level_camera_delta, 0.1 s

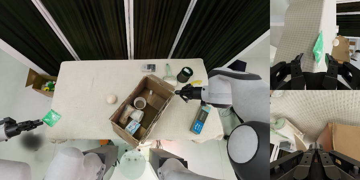R 276 762 272, -69 67 27, -37 0 -93, 1. L -653 854 92, 85 34 40, 31 -94 15, 48. Camera 864, -1 93 36, 100 1 0

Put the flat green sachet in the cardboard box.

R500500500500500500499 L516500505500500500500
